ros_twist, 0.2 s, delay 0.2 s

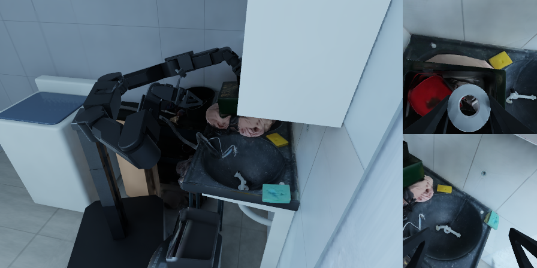R 421 -213 374, 94 1 -34, 12 -94 30, 99. L 753 159 326, 69 -17 -70, -23 -97 1, 48. Camera 316 -1114 826, 11 82 -56, 99 -14 0

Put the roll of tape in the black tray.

right_twist: {linear: {x: 0.000, y: 0.000, z: 0.000}, angular: {x: 0.00, y: 0.00, z: 0.00}}
right_gripper: {position: 0.099}
left_twist: {linear: {x: 0.013, y: -0.001, z: 0.000}, angular: {x: -0.03, y: 0.00, z: 0.04}}
left_gripper: {position: 0.035}
